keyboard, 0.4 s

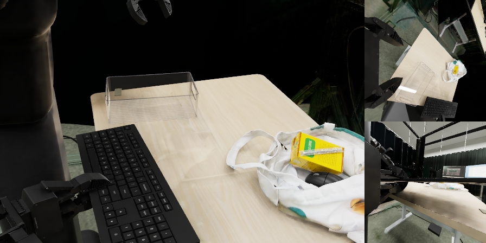R -157 489 583, 79 3 62, 3 100 -8, 10. L -74 353 1190, 44 78 -44, -70 0 -71, 94. Camera 553, 0 51 86, 100 0 0

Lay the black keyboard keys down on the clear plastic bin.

R> d30 r56 w39 k13 q12 l6 x10 L> x1
